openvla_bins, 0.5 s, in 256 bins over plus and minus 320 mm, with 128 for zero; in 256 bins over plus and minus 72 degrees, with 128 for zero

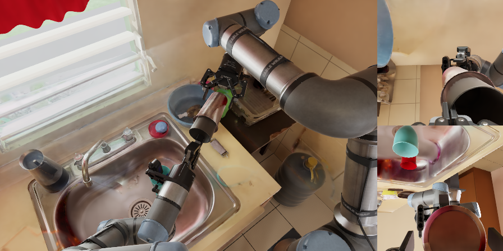R 90 -70 800, -38 92 -12, 91 35 -24, 88. L 36 43 763, 42 -77 48, -2 -54 -84, 5. Camera 1050, 0 -57 -82

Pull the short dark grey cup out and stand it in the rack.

128 128 128 128 128 128 243 128 128 128 128 128 128 0
